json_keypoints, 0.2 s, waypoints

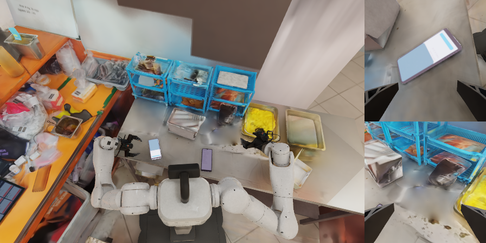R 362 -410 260, 75 32 -58, 39 -92 0, 89. L 416 284 71, 19 -69 -70, -89 18 -42, 90. Camera -191 24 1314, 54 -3 -84, -4 -100 1
{"right": {"points": [272.4, -448.6, 330.1, 340.6, -360.2, 260.0, 383.4, -460.7, 260.0]}, "left": {"points": [393.0, 366.1, 154.9, 366.8, 293.8, 47.7, 464.6, 273.9, 93.5]}}

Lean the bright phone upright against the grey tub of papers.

{"left": {"points": [416.7, 337.4, 161.3, 380.2, 287.9, 44.6, 469.5, 241.1, 88.2]}}
